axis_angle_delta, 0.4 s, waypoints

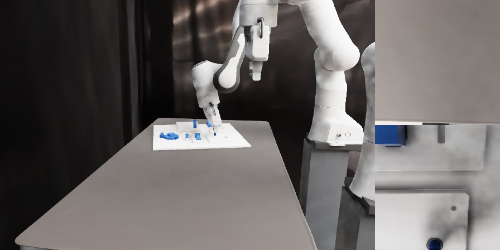R 452 -247 42, -24 -5 -97, 24 -97 -1, 11. L 331 255 315, 1 -2 -100, 3 -100 2, 78. Camera 381 1052 374, 14 -96 -23, -99 -15 0

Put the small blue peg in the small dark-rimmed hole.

right position: 0.0 0.0 -0.6; rotation: 0.40 -0.92 -0.08 0.1; gripper: 0.8
